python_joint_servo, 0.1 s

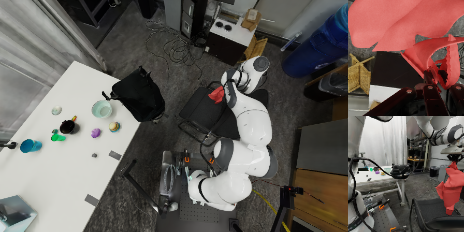R joints -13 24 1 -91 1 144 -3, 776 -171 313, 47 -9 -88, 17 98 -1, 11. Camera 204 218 1089, 27 3 -96, 9 -100 0
arm.servo_j([-0.232, 0.423, 0.012, -1.583, 0.022, 2.516, -0.059])
arm.gripper.move(0.011)

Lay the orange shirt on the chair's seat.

arm.servo_j([-0.228, 0.484, 0.004, -1.571, 0.010, 2.523, -0.057])
arm.gripper.move(0.000)
